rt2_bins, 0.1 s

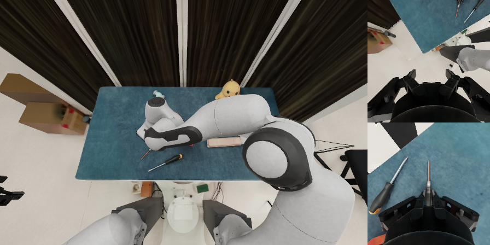R 393 170 23, -28 17 -95, 59 81 -3, 15. L 153 540 322, -2 -3 -100, -46 -89 3, 85. Camera 188 -11 830, 39 2 -92, 5 -100 0

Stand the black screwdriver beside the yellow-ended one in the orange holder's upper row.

0 127 128 137 125 124 128 255 128 128 128 128 128 128 0
